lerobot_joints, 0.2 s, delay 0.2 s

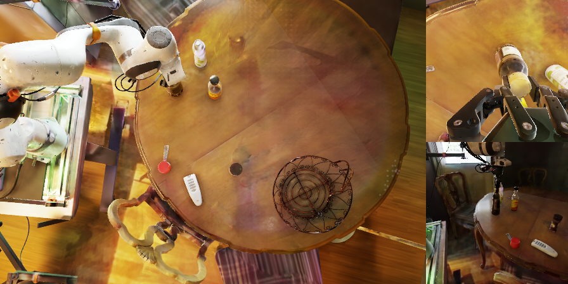R joints 25 11 4 -124 -3 135 46, 484 270 198, -2 -1 -100, 25 97 -2, 34. Camera 676 -109 1444, -1 12 -99, 100 9 0
{"j1.pos": 25.2, "j2.pos": 11.2, "j3.pos": 3.9, "j4.pos": -124.3, "j5.pos": -3.4, "j6.pos": 135.0, "j7.pos": 45.5, "grip.pos": 38}

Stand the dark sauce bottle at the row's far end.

{"j1.pos": 25.2, "j2.pos": 12.9, "j3.pos": 3.9, "j4.pos": -122.3, "j5.pos": -3.8, "j6.pos": 135.9, "j7.pos": 45.9, "grip.pos": 0}
